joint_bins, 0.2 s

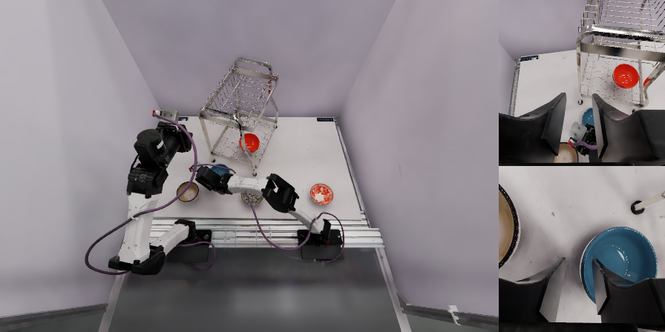R joints 68 137 109 -13 21 -1, 288 237 56, 59 51 -62, 77 -58 26, 35. L joints -11 55 84 -39 -1 0, 285 255 431, 97 -17 -18, -17 -99 0, 35. Camera -191 9 982, 52 1 -86, 0 -100 -2

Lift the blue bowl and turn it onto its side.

128 128 128 128 128 128 106 128 128 128 128 128 128 107
